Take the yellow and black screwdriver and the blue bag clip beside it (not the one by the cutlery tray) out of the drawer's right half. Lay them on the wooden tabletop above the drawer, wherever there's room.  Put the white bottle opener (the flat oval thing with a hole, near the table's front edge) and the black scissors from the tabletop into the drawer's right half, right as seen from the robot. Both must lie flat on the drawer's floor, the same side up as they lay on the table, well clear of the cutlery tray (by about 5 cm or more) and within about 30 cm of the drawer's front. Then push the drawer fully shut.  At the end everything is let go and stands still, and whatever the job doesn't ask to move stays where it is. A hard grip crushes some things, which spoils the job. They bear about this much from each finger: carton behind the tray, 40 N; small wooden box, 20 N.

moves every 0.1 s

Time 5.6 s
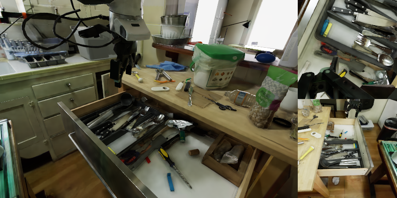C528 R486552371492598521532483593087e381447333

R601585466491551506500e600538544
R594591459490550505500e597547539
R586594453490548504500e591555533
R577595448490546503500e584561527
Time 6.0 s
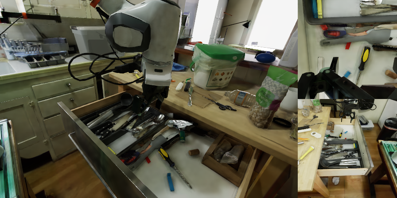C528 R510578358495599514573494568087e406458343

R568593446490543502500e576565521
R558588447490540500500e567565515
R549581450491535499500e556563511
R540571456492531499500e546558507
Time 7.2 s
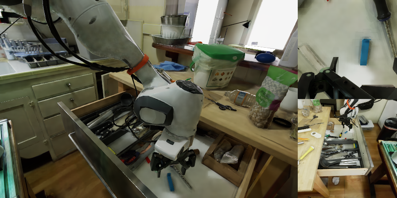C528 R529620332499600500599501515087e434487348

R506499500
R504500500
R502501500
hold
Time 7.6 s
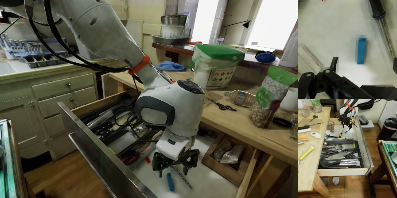C528 R531620331500600500599500513087e434487348

hold
hold
R499499501
R498498501
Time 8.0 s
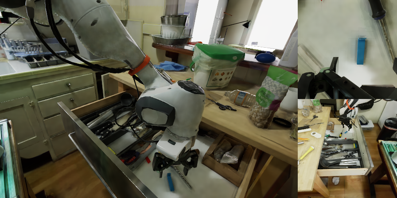C528 R531620332500600500599500513087e434488348

R498499501
R498499500
hold
hold
hold
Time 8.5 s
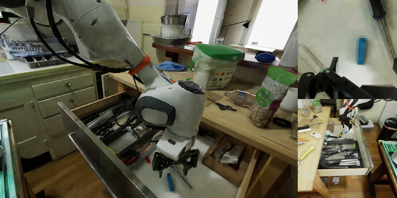C528 R531620332500600500599500513087e434488349

R500503500500500500460
R500507500500500500460
R501513499500500500460
R502518499500500500467
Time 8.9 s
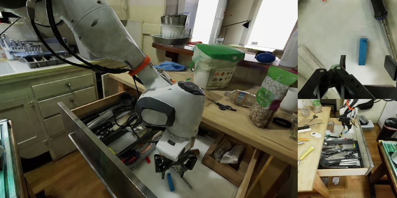C528 R530621331499600500599501513060e434489349

R504521498500500499476
R506522498501500499486
R507522498
R509522498
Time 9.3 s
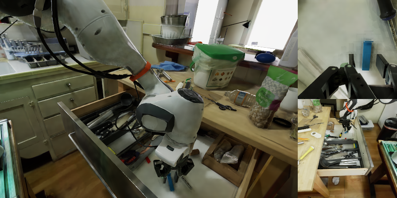C528 R529626331497600499599503512041e436492349

R509520498
R510517499501499497500
R510512499501499496500
R509508500501499496500
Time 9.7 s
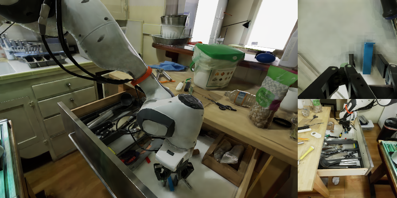C528 R530630331497600499599503512041e437495349

R508507500501499497460
R507507500501499497460
R507507500501499497461
R505507500501499497471
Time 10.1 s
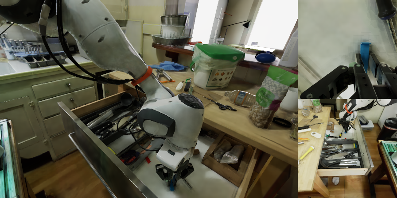C528 R531629331499600499599501512015e437495349

R503507499501499498481
R501507499501499499488
R500501499500499499488
R500496499500499499488
R500484499
R500471499
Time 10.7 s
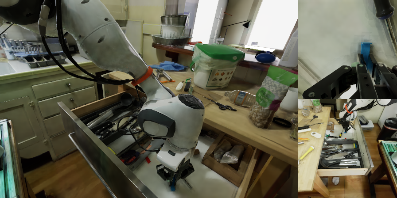C528 R532629331499600500599501512012e437494348

R500459499
R498448499
R494450499
R488457499
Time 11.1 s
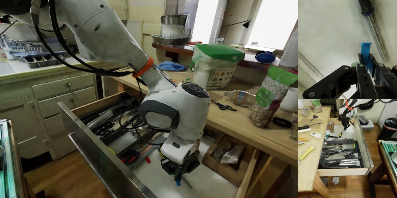C528 R536620331503600501599497512012e436490347

R485470500499499503490
R484480499499499503490
R484487499498499503490
R485489498498499503490
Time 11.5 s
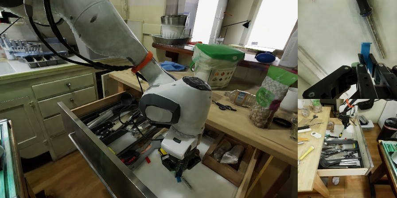C528 R535616331502600502599497512012e434488347

R486489499498499503490
R487488499498499503490
R489488500
R492490500
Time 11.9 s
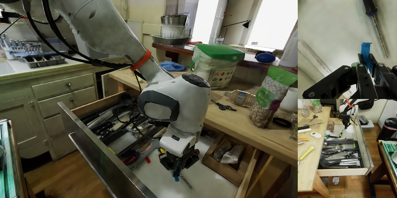C528 R533614331500600500599500513012e433486348

R495494500
R498498499
hold
R501503500
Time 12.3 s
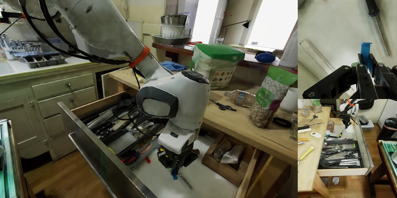C528 R531613331500600500599500513012e432484348

R502503500
R503502500
R503502500
R503502500
R503502500
R503502500
R503502500
R504498505500498499490
R504493509500497499490
R506480521500493499490
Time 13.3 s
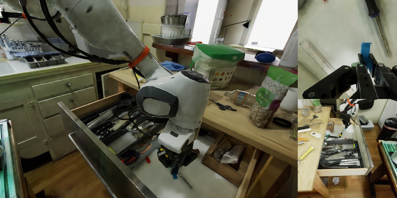C528 R531612332500600499599500514012e432484349

R507468531500490500490
R507454543501487500490
R506443550501486500490
R505438552502485500490
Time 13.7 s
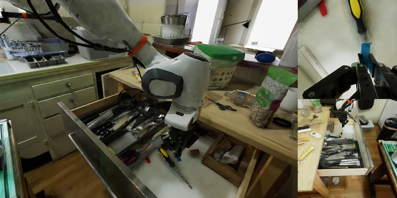C528 R535602344501600499597500525012e429481352

R503437551501484501490
R503439550501483501490
R503441549501483501490
R504445552501482501490
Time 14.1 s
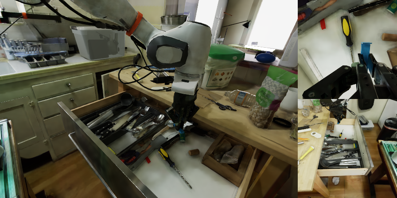C528 R536584360501600499592500539012e424476354

R505448554501482501490
R506458553501483501490
R507468550501484501490
R507476547501485501490
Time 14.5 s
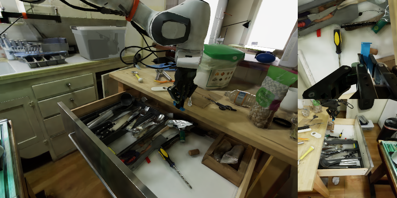C528 R537571376500600499585500552012e422475357

R507486531501488501490
R509492532501489501490
R510496535500488501490
R511497543500487500490
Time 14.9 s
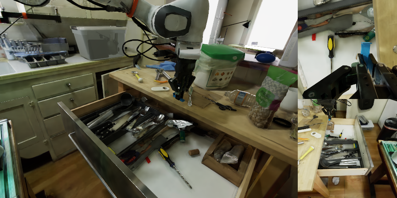C528 R538567386500600500580500560012e423478359

R510498535500489500490
R511502537500489500490
R511506539500488500490
R512508544500487500490
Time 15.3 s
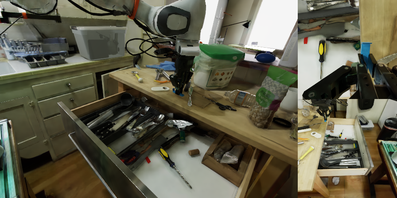C528 R540567395500600500576500565012e425482362

R511522540500489500490
R511534533500491500490
R509530520500493500490
R509527511501495500490
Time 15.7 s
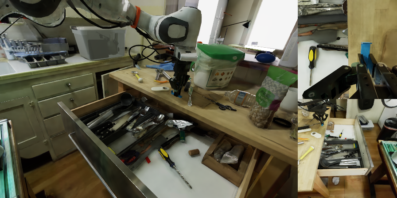C528 R540576405499600498571502571012e429491366

R509520506501496499490
R508513505502496499490
R509510504503496499490
R509506504503497498490
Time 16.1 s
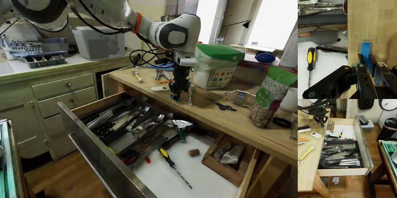C528 R540580405498600497570503571012e430494366

R509503504503497498490
R508502505503497498515
R508501506503497498515
R508501505503497498515
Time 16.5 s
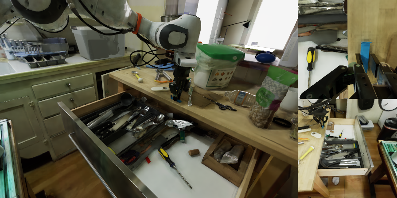C528 R541580405499600497570503572023e430494366

R508501505503497498507
R506496505503498499500
R504490504503499500500
R502475503
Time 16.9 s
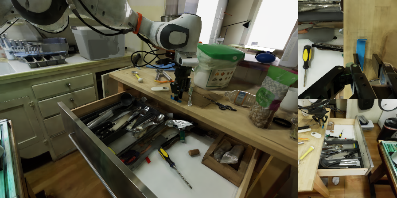C528 R543579406501600499568500573027e431494366

R500461503
R496461502501499502540
R493463501501500502540
R492475499500500503540
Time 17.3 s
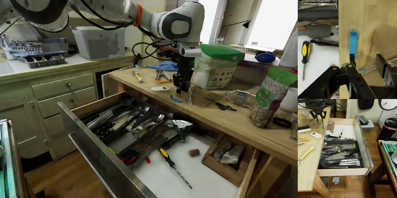C528 R545569407502600500568498573043e431494365

R491486498500500503537
R491493498500500503528
R491497498500500503519
R491497498500500503509
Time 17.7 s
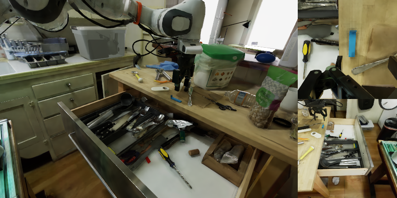C528 R545568407502600500568498573076e431494365

R491497498500500503500
R492497498
R494496499
R495496499
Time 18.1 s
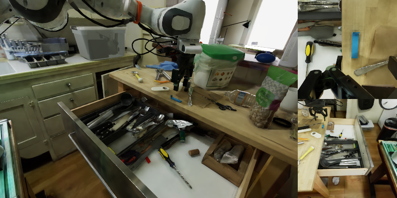C528 R543567407500600500568500573075e431493365

R497498499
R498499500
R498501499
R498502499
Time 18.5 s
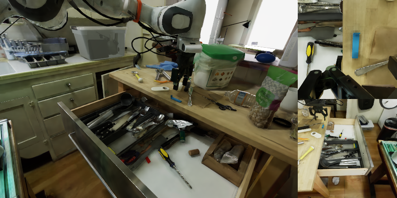C528 R543566407500600500568500573075e430493364

hold
hold
hold
R502500502
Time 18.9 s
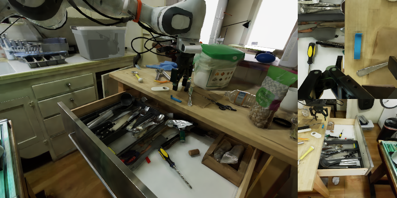C528 R542567406499600500568500573075e430492364

R502500502
R502500502
R502500502
R501501504500498499500e500501502
R498502509500492499500e498500503
R492504517500484499500e496498505
R486506526500475500500e494495507
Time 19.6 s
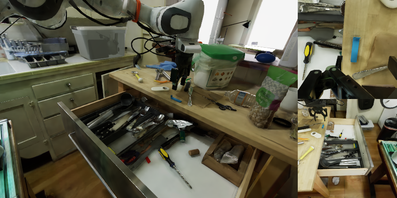C528 R541567410499600501561500580075e429492365

R479507533499466500500e491492508
R475507537498460499500e489489509
R472507539498456498500e487487509
R469506539499455498500e486485509
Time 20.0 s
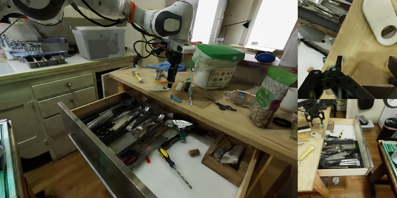C528 R534569421499600501531499595075e427491368

R469505535499456498500e486485507
R472504529498460498500e487486506
R477502522498467498500e490488503
R485501512498477499500e493491501
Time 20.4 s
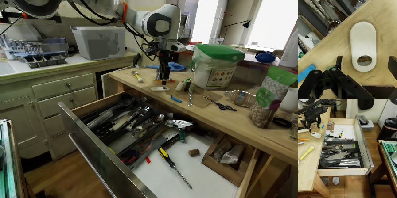C528 R524571434499600501486499599075e423487371

R494500503498487499500e496494499
R501500496499493498500
R504500493499497498500
R504500493
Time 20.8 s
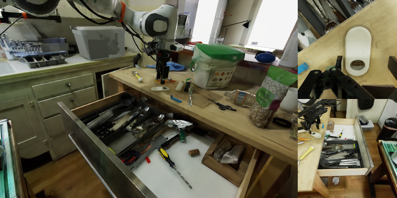C528 R522571436498600501478498598075e422486371

R504499493
R505499494
R504499495
R503500497
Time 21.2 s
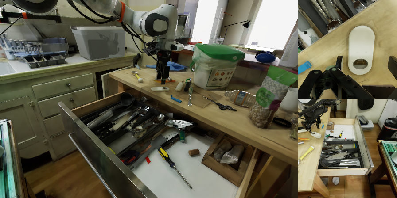C528 R523571434500600500477500597075e422485371

R502500499
hold
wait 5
R501505500
R501510501
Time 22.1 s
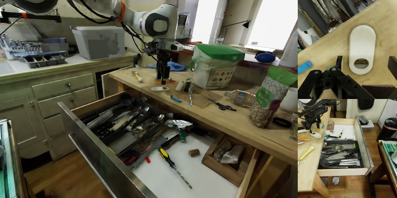C528 R523571434500600500477500597075e422485370

R502521501
R503531502
R503534503
R504532503
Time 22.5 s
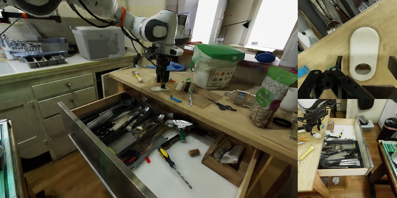C528 R523578434500600500477500597075e423487371

R504525503
R504518503
R503511503
R503506502
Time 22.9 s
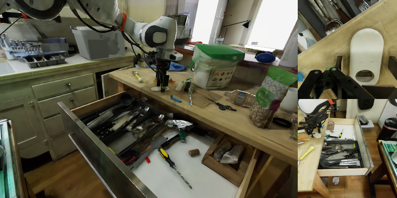C528 R523582434500600500477500597075e424489372

R503504502500501500460
R503504502500501500460
R503504502500501500460
R503504502500501500460
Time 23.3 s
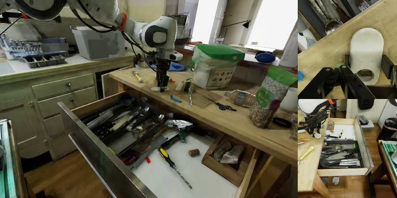C528 R523582434500600500477500597051e424489372

R502505502500501500460
R501506502500501500460
R501500502500501500460
R501494502500501500460
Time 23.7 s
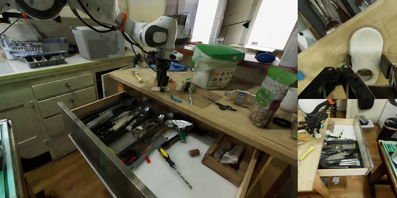C528 R524582434500600500478500598049e424489372

R501481502
R501467502
R500462501
R497462499
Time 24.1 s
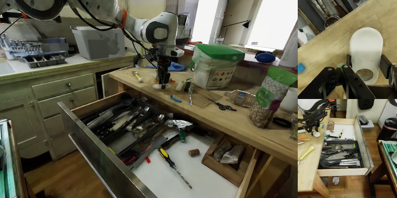C528 R525577436502600501478499598049e424489372

R495471497
R494480496
R493486495
R493489495
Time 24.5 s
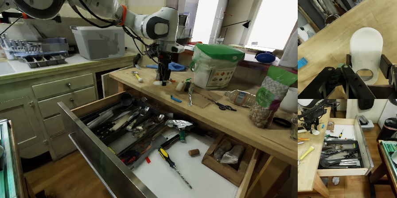C528 R525573436502600501478499598049e424488371

R493489495
R493489495
R495489496
R496491497
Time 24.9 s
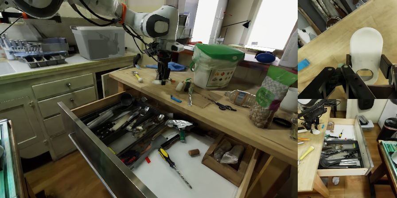C528 R524572435500600501478500598049e423487371

R498494497
R499499498
R500502499
R500503499
